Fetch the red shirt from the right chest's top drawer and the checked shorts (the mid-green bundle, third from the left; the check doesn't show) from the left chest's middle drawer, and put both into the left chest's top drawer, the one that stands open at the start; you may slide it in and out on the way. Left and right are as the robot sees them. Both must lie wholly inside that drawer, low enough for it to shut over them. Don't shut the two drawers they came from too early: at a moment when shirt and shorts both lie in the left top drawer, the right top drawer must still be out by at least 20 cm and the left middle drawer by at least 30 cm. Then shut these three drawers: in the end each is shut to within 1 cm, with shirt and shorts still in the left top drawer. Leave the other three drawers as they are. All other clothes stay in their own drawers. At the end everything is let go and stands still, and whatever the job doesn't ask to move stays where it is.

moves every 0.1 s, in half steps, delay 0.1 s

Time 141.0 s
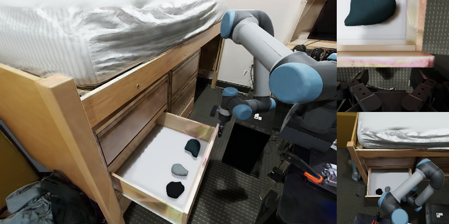C537 R585684442503600498545501589085

R467498522504500507500
R467498522504500507500
R465498522504500507500
R465496522504500507500
R465496522504500507500
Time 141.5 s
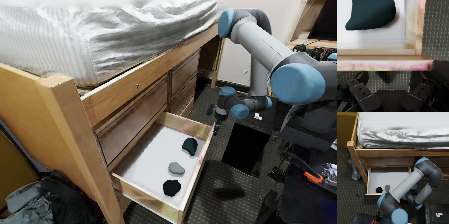C537 R578684445499600500545500590085

R469496521504500507500
R467498522504500507500
R467496522504500507500
R465496522505500509500
R465496522505500509500
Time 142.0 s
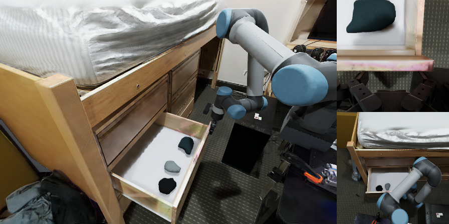C537 R572684448494600502544500590085

R463496523506500511500
R465498522505500509500
R467498520505500509500
R470500517505500509500
R470500517505500509500
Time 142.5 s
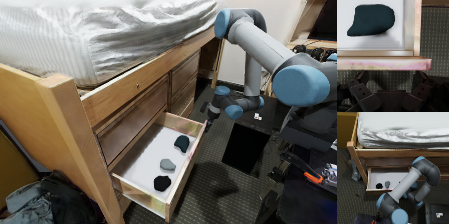C537 R564684452487599506544500590085

R468500517505500509500
R466500518505500509500
R465500516505500509500
R467500515503500509500
R467500515503500509500
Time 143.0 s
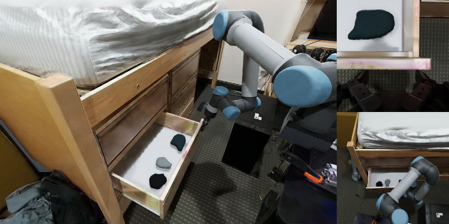C537 R558684456482598509544500590085

R467500515503500509500
R469500515504500507500
R469500515504500507500
R469502515505500509500
R467502515503500509500
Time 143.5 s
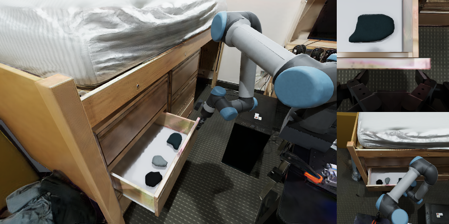C537 R552684459476596512544500590085

R467502515503500509500
R467500515503500509500
R467500515505500509500
R467500515505500509500
R469500515504500507500
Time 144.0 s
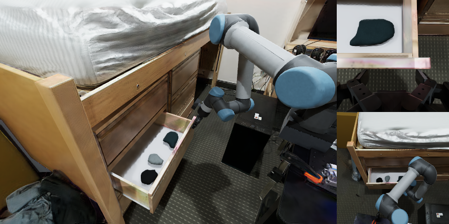C537 R544684463469594515544500590085

R469500515503500509500
R469500515503500509500
R467500515505500509500
R467500515505500509500
R467500515505500509500
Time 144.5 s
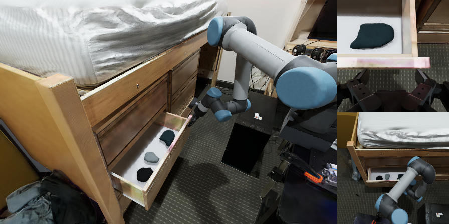C537 R537684466463591519545500590085

R467502515503500509500
R467502515504500507500
R469500515503500508500
R468500513504500507500
R468500513503500509500
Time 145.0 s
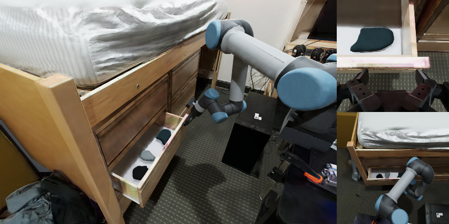C537 R531684469458588521545500589085

R467502513505500509500
R467500515503500509500
R467500515505500509500
R469500515503500509500
R468502513505498509500
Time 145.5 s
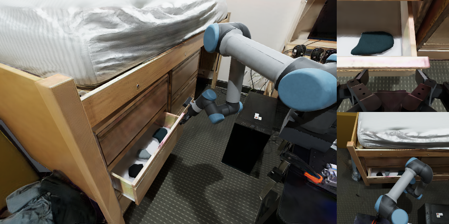C537 R524685473452584524545500589085

R468500513503498508500
R468500513504500507500
R468500513503500508500
R468502513503500509500
R469500515503500509500
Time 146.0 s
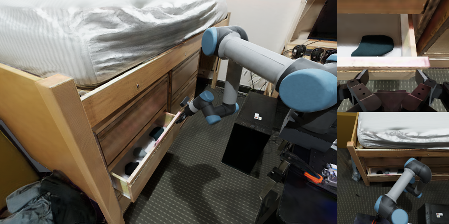C537 R517685476447581526544500590085

R469500515505500509500
R467500515505500509500
R467502513505500509500
R468502513503500508500
R470500512
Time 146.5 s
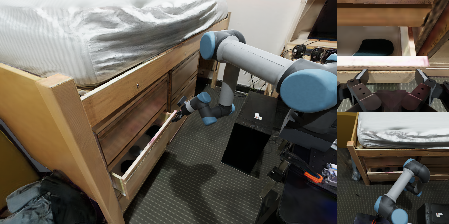C537 R510685480442576529545500589085

R470500512
R468500513501500502500
R467500515
R467500515
R468500513
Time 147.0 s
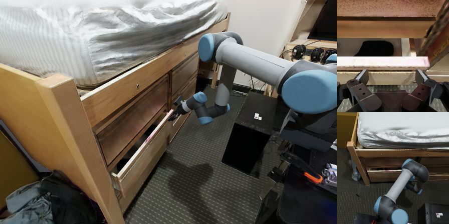C537 R504685482441575530545500589085

R470502512501500502500
R472502511
R474502511
R474502511
R478502510
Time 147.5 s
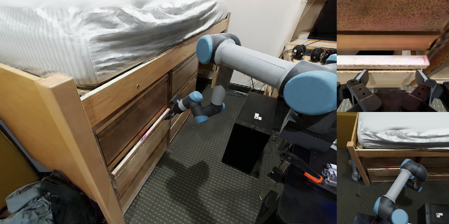C537 R498685486440575530545500589085

R480502509
R485502505
R487502504
R518474490
R545446477
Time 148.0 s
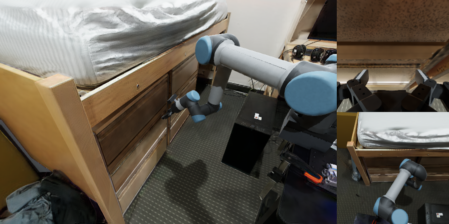C537 R495684487440575530545500589085

R566424465
R564420470
R566418471
R565416474
R565416474
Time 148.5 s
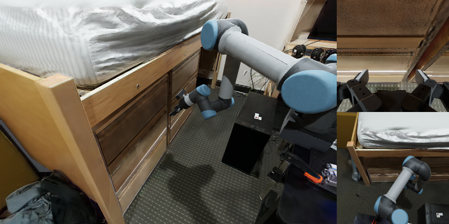C537 R511668478441575529545500589085

R564416472
R541442484
R516470497
R498492507
R497494505
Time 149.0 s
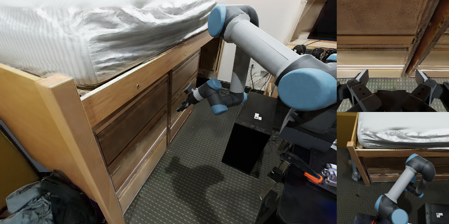C537 R519658474441575529545500589085

R497494505
R497494505
R499496503
R499496503
hold
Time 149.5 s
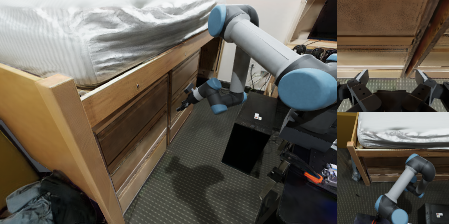C537 R519658475441575530545500589085

hold
hold
hold
hold
hold
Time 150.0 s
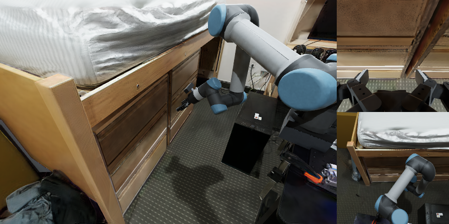C537 R519657475440575530545500589085

hold
hold
hold
hold
hold
